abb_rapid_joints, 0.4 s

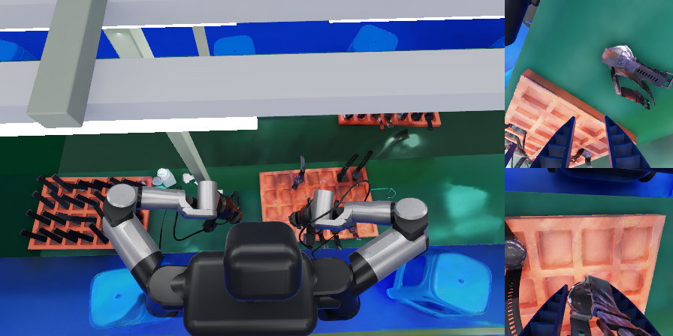R joints -69 -79 92 -133 118 -53 -14, 240 -200 113, 2 13 -99, -5 99 13, 43. L joints -81 59 -92 -124 -110 -50 51, 276 55 136, 3 -29 -96, 75 64 -17, 32. Camera 28 -13 1344, 35 0 -94, -2 -100 -1
T_ROB_R: MoveAbsJ [-68.6,-79.1,91.8,-133.5,118.4,-53.2,-13.8], vmax, fine, tool0;
T_ROB_R: g_MoveTo 43.4;
T_ROB_L: MoveAbsJ [-80.8,59.2,-92.1,-124.0,-109.6,-49.6,50.7], vmax, fine, tool0;
T_ROB_L: g_MoveTo 32.1;

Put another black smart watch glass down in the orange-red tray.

T_ROB_R: MoveAbsJ [-62.3,-81.0,99.9,-136.6,142.3,-51.9,-26.2], vmax, fine, tool0;
T_ROB_R: g_MoveTo 0.0;
T_ROB_L: MoveAbsJ [-78.8,47.2,-88.5,-106.9,-104.0,-61.8,33.7], vmax, fine, tool0;
T_ROB_L: g_MoveTo 32.6;
